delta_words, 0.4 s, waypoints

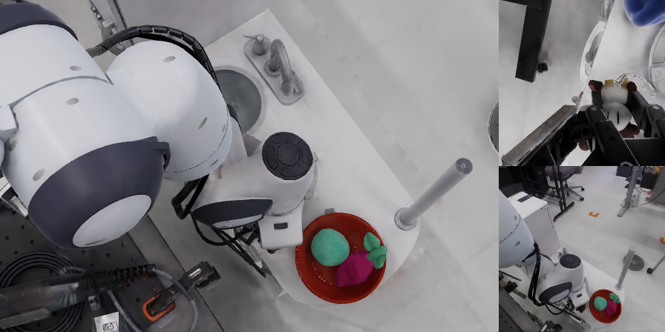R 23 1167 196, -8 99 -9, 61 12 78, 33. Camera 1232, 0 97 25, 100 0 0

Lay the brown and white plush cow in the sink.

R right 8 up 37 away 41 tipaway 3 close 32
